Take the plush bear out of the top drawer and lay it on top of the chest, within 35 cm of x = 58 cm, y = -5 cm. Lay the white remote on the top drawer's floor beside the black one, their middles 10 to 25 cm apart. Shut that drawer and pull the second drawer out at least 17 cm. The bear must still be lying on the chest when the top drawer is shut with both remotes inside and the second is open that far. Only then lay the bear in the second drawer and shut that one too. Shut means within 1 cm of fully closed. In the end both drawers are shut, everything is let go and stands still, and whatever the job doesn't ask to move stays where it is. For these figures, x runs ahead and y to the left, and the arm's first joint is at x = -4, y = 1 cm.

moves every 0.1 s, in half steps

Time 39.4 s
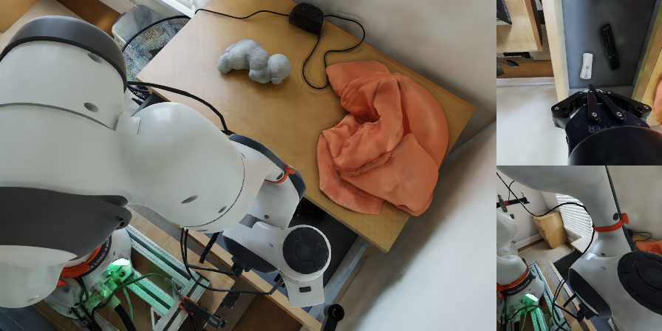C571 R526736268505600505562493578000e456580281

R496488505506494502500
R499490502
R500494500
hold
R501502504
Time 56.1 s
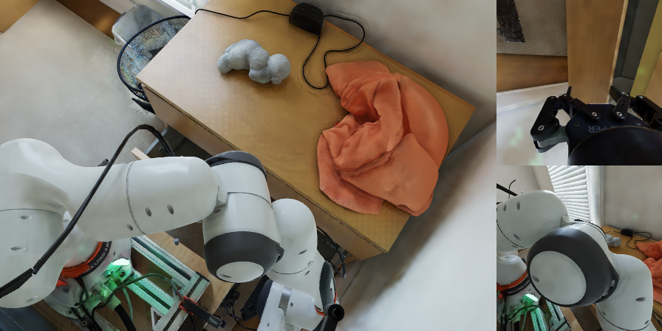C571 R537815259529585543549448570089e495655280

R424512385449506534500
R426514390452506533500
R432516398457506530500
R439518409460506527500
R449520423468506521500
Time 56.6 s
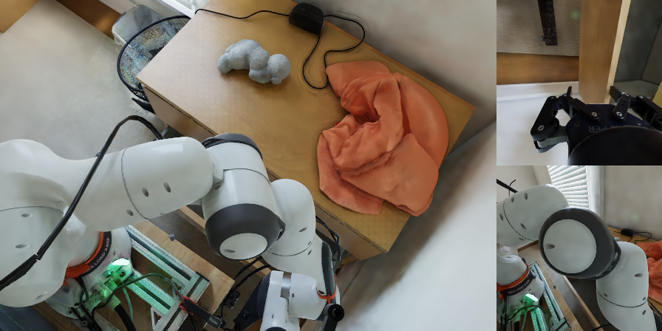C571 R527812245514597522556474579089e494652287

R458522434472506516500e498526506
R467526447479506512500e499526497
R474528458482506509500
R480528464485506508500
R483528469487506506500
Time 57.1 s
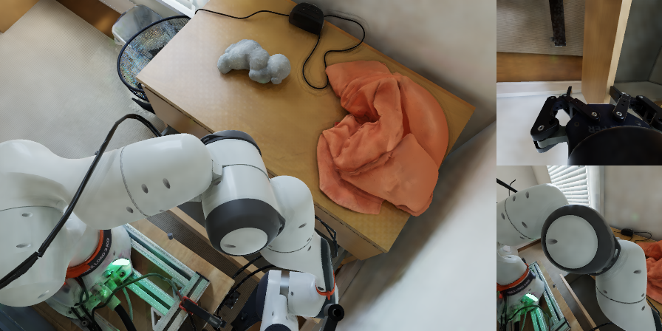C571 R524812241510598517556480580089e494652289

R483530469487506506500
R483530469487506506500
R483530469487506506500
R483530469487506506500
R485518474487506506500
R488506477487506506500
R500470494487506506500
R513434513488506505500
R519390544493506508500
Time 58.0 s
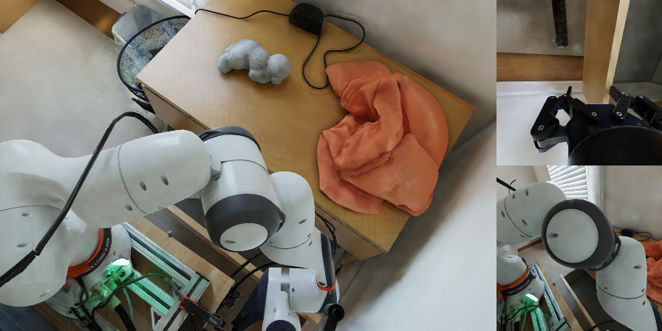C571 R524809241508599514557484580089e493648291

R527354572499504510500
R522330593504504514500
R511320602510504516500
R496320610513506519500
R486324609517506520500
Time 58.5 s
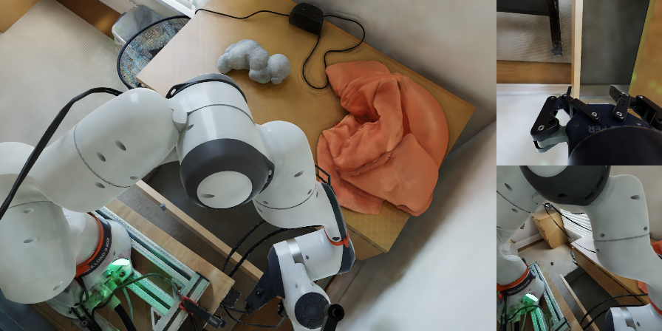C571 R529782258498598518557487581089e486625301

R479326609516506516500
R477328610517506512500
R472330611517506506500
R469332614518508502500
R469332616519508500500
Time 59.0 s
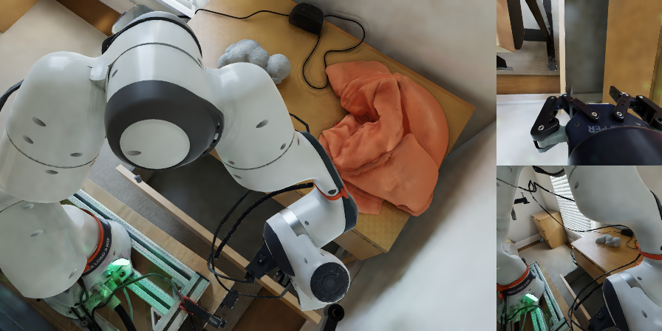C571 R525753278491596527558483579089e471600305

R467334620520508498500
R469340629520506498500
R470346637522506497500
R475364649508504501500
R478378657495500503500
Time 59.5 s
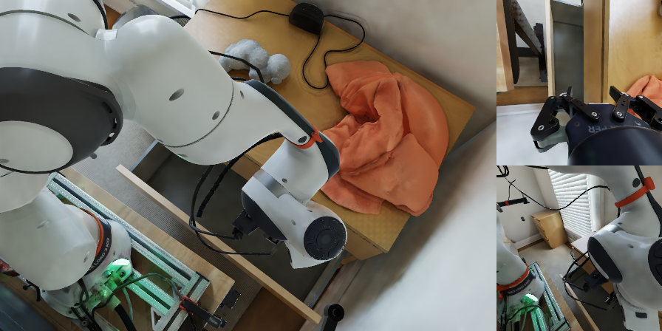C571 R519730299490593536559477577089e451581300

R488400666484498503500
R497418671477496501500
R501434671475496500500
R508444669473498498500
R511450672475498492500
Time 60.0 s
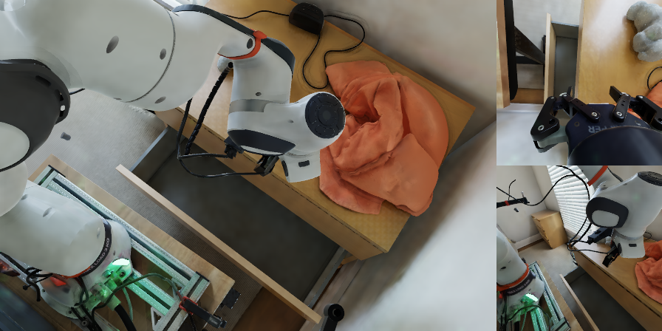C571 R512715334482596522554491584089e437574298

R508452675478498491500
R501454677479498487500
R499456678480498483500
R494460679481496481500
R492462680483496482500
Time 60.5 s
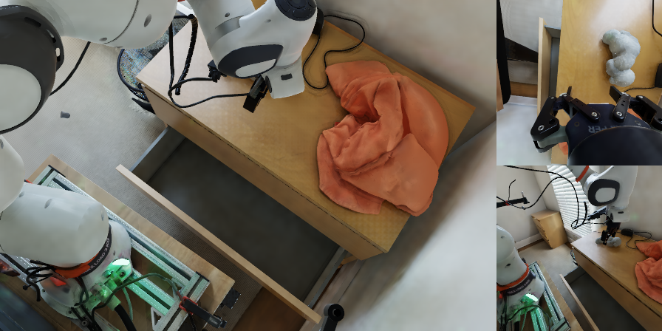C571 R506707367488599511548497587089e432575306

R493464677483498482500
R495466671485498482500
R501472652487498483500
R505476634488500484500
R510482604490500486500
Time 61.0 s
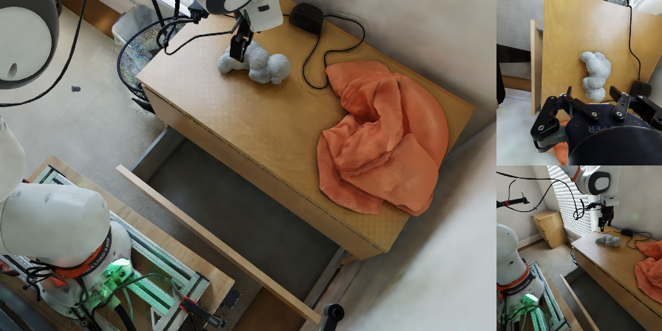C571 R500702393495600503544499590089e428580316

R515486583491502489500
R519490557494502492500
R521492540496504492500
R520492530497504495500
R515492524
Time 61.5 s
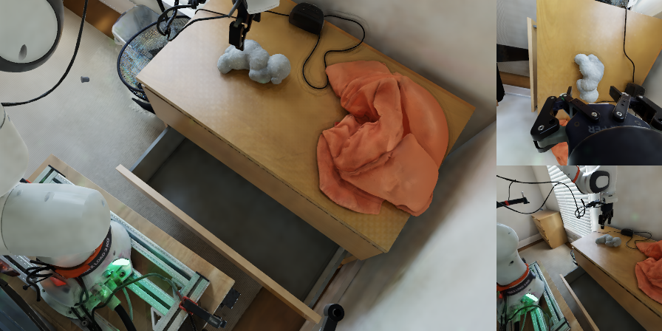C571 R500701399498600500544501590089e427582321

R515490524
R515490524
R513494519
R510498514
R506502506
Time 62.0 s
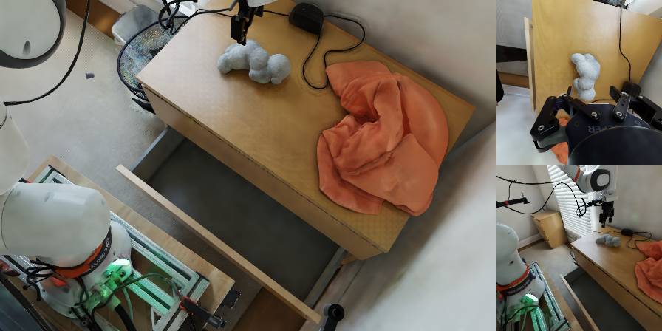C571 R502700401500600500545501589089e427583323

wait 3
R496498499
R496498501
R496496501
R496496499
R496496499
R496496499
R496496499
R496496499
R497498497
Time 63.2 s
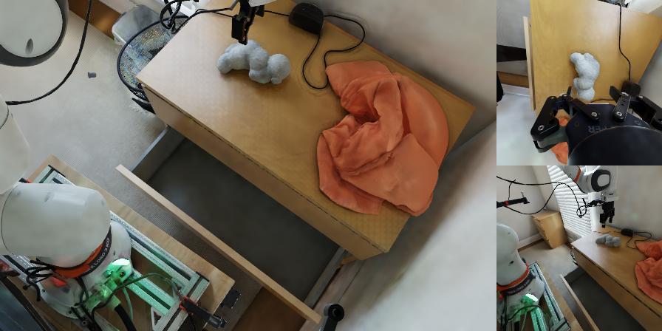C571 R502700402500600499545501589089e427584324

R497498497
hold
hold
R499502497
R499502497
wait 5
R502512501501504498500
R504524501500508500500
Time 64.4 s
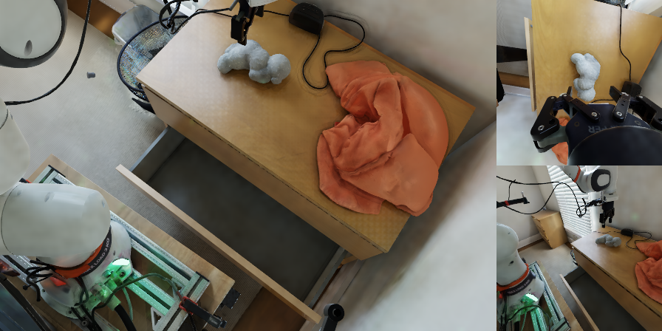C571 R501700401499600499546501589089e427584324

R510554503503518499500
R516580509503526499500
R522602516503528497500
R524614518503528497500
R523610520501520496500
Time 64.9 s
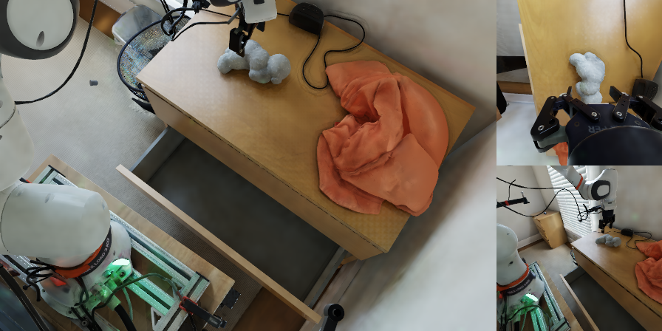C571 R502710400498600499555502583089e428587327

R521602519503512497500
R520588521503508497500
R520576523504506495500
R520564523506504496500
R520556523506502496500
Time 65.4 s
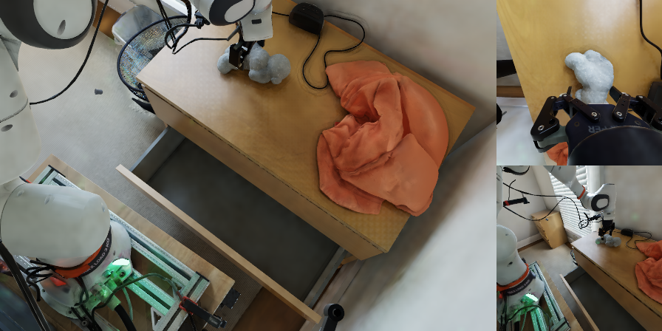C571 R502725399498600498560503580089e430594334

R520544523
R519538521
R521528519
R521520519
R519516519505498497460
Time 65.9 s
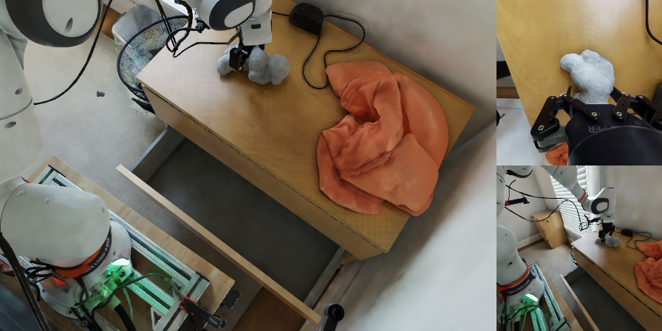C571 R502730400499600498561503579089e430596336

R519514521505498497460
R517514520505498497460
R516514516503498497460
R512516508501498498460
R510514503501498498460
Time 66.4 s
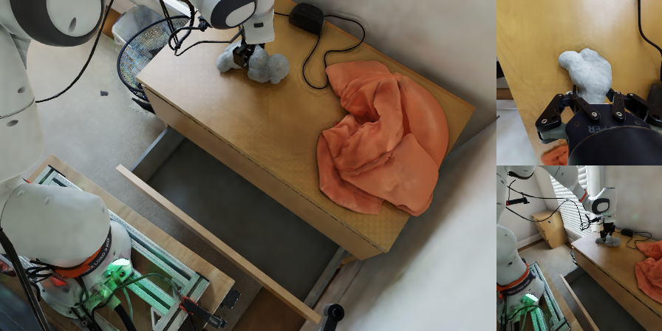C571 R503730402499600500560500580069e431598337

R506512500498500499460
R505510497
R503510497
R502510494
R502510494
R502510494
R502510494
R500510494
R500510494
R500510494
R500510494
R500510494
R500510494
R499490489
R499470483
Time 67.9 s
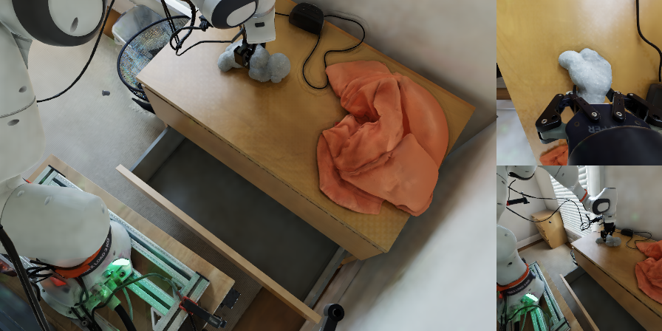C571 R504730403500600501560500580069e431597337

R503430453
R502392423
R502394372493504502490
R494408330488506505490
R489440301487506506490
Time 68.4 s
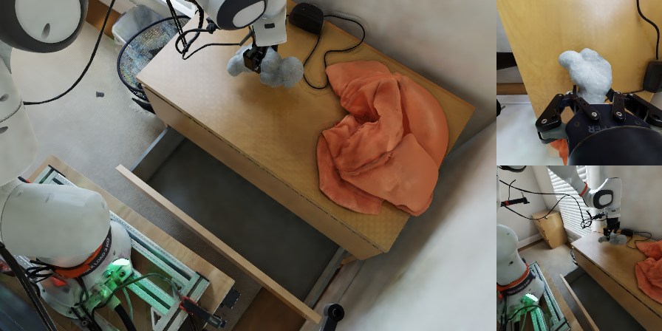C571 R512718389503600498562500578068e429590330

R484466289485506508490
R484480291487506506490
R486486298488506505490
R487488307491506503490
R490490312491506503490
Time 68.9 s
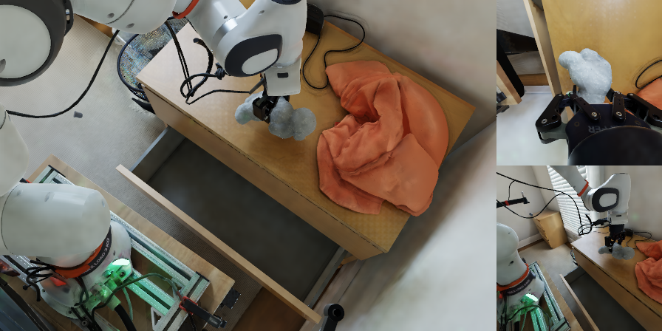C571 R517716352502599487567508574068e430581318

R490490316492504504490
R492492319492504504490
R491494320492504504490
R492496323492504504490
R494506325493506502490
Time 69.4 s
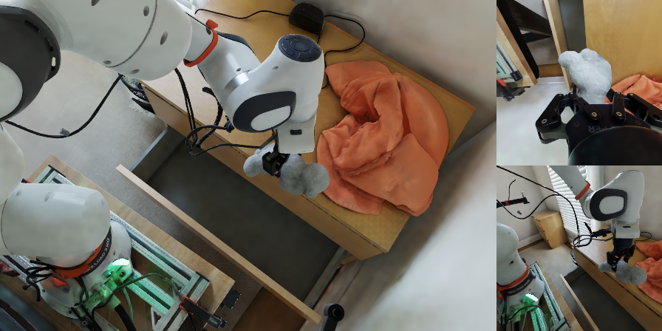C571 R522715320502598479570514570068e432576308

R495516326495506503490
R493552340495502503490
R493586355496498501490
R488630393498490499490
R484664425499486497490
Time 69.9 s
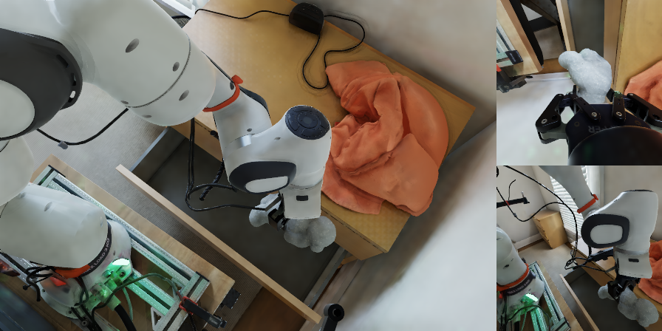C571 R525723291503598479572513568068e440578306

R479688455499482497490
R477698474499482497490
R480698485501482498490
R488692492503484499490
R500688500506488500490
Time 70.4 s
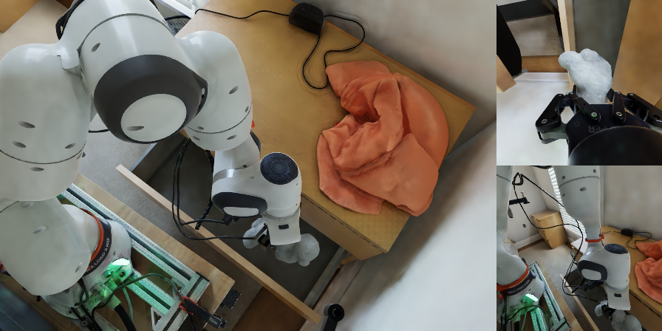C571 R520758286507598480564511576069e465598313

R510686503510492503490
R516686509511496504490
R522688511511498504490
R523688514511498504490
R525690514511498504490
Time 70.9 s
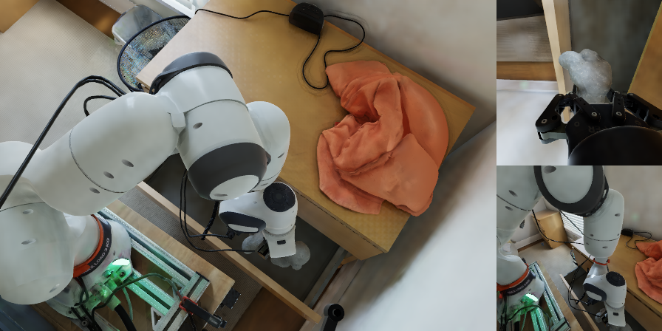C571 R519795286503599487562509578069e487629304

R523692514510498503490
R523692512508498501490
R522692509
R523692507
R523658507
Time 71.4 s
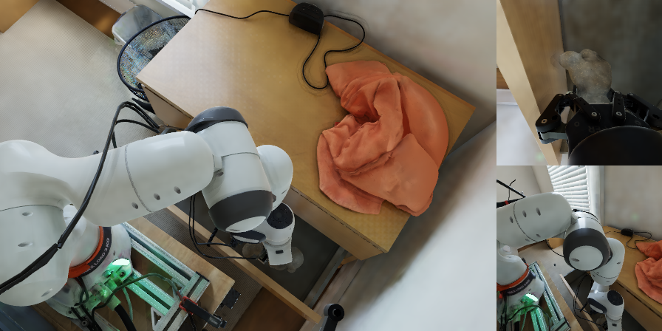C571 R519829286501600490562507578069e490661300

R524624510
R524586510
R527560513
R525538512
R523524512
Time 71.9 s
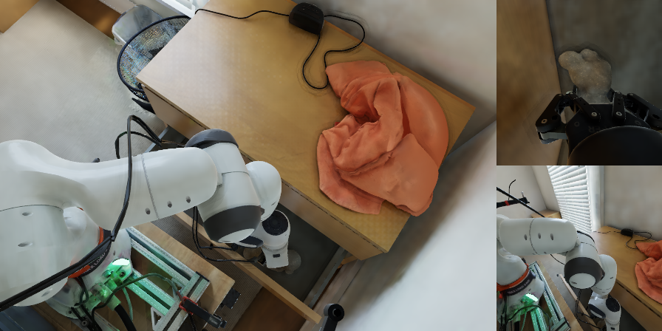C571 R520845287503600491563505578069e486679298

R518510508
R517502507
R515498507
R513498506
R511498506
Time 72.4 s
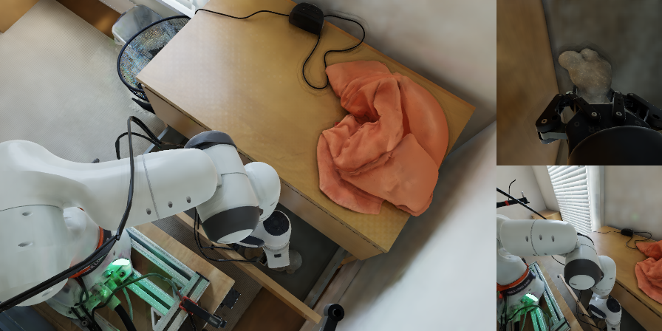C571 R521846287503600492563505578069e486680298

R509498505
R509496505
R505498504
hold
hold
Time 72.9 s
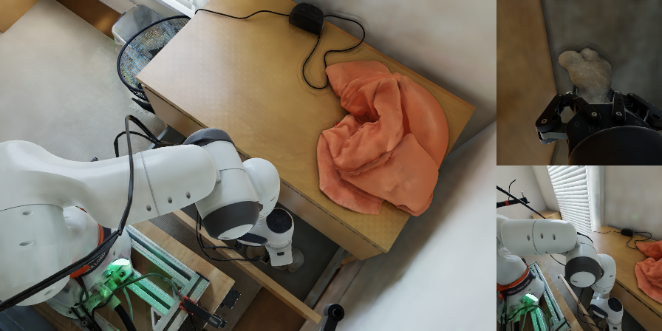C571 R523846288502600491561506579069e485680300

R497498497
R497498497
R497498497
R497498497
R497498497
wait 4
R498498499500502500520
R498498499500502500520
R500498500500500500520
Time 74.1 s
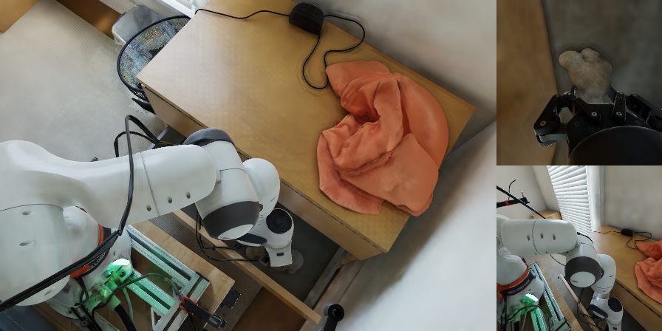C571 R522846287502600491561506579080e485680300

R501498503500500500513
R503498503
R503496503
R503498503
R503498503
R503498503
R503498503
R503498503
hold
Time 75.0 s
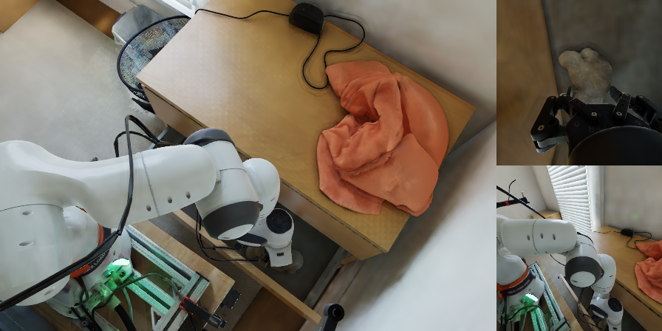C571 R522846288502600491561506579089e485680300

R501484503503498497500
R499468502506496494500
R504432501513490485500
R509400499518486478500
R518376491517486480500
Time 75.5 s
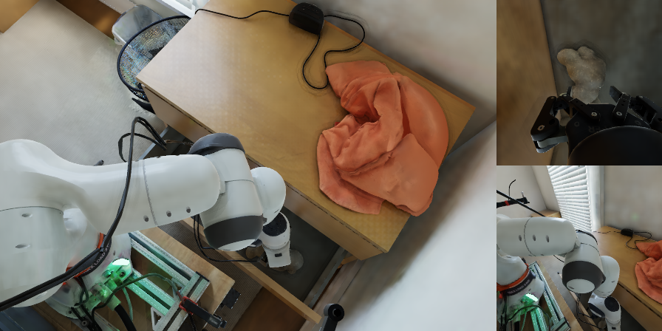C571 R524839288510599495560498580089e489674293

R528360484513488485500
R533358464506494494460
R531360451502498501460
R524374434498500508460
R514388418495504515460
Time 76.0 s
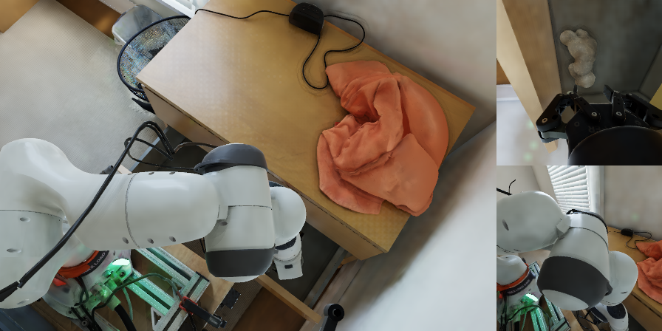C571 R532819281515599499561492579066e494656281

R509398402492506518460
R509402396492508518460
R503412394490506518460
R497420394489506520463
R483440396483500520472
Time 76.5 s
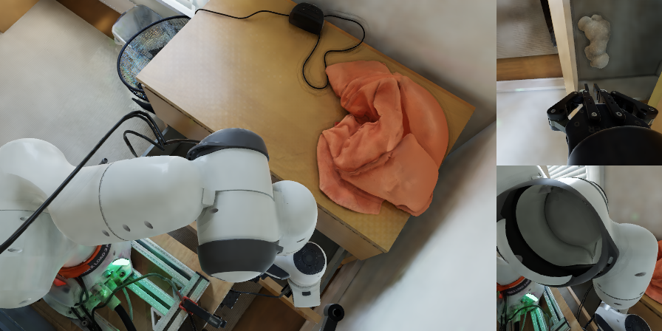C571 R535802258502600492568504574014e494638281

R474456399476494522482
R464476404472490522491
R456490408470488522500
R462512422473490519500e498542558
R468536431476492515500
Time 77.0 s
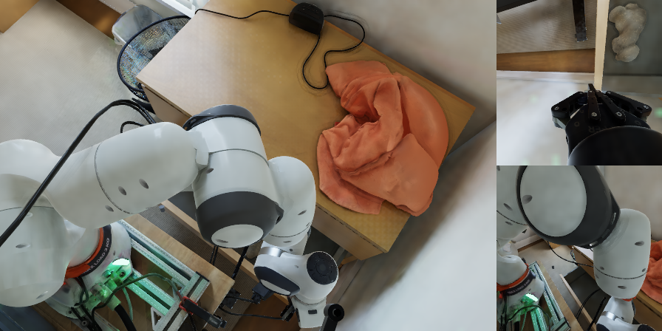C571 R529797241490597477563524574000e493637291

R481558454484492510500
R495574471490494505500
R507574483495494503500
R514570490496494501500
R515558492496494501500
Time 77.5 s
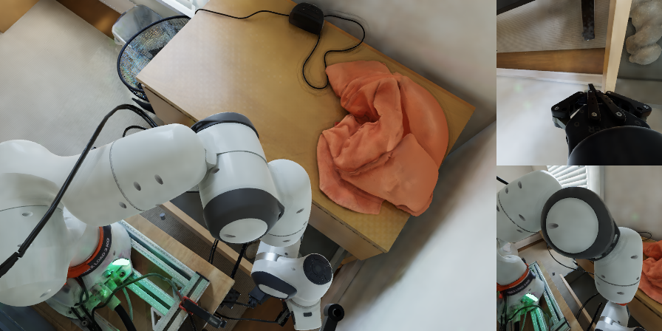C571 R526805237487595472561530573000e493646293

R516548495
R514534496
R511524497
R509518497
R509514497
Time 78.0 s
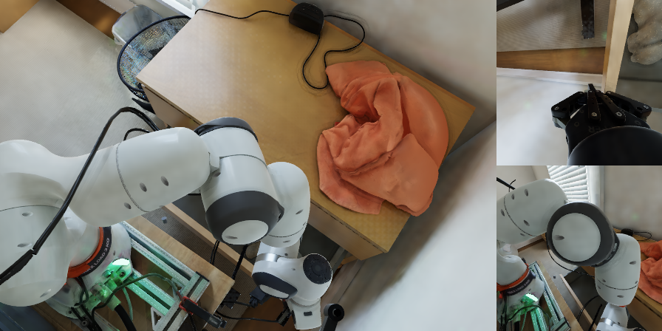C571 R527809237487595471561530573000e493650293

R508514496
R506514496
R504514495
R504510495
R503506497
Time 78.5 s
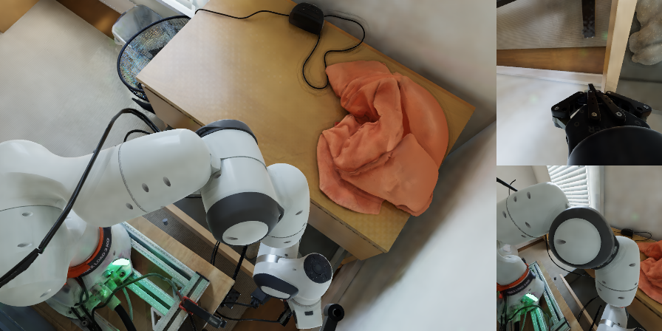C571 R527810237487595471560531574000e493652293

hold
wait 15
R501498504
R504498508
R510498516
R516498522
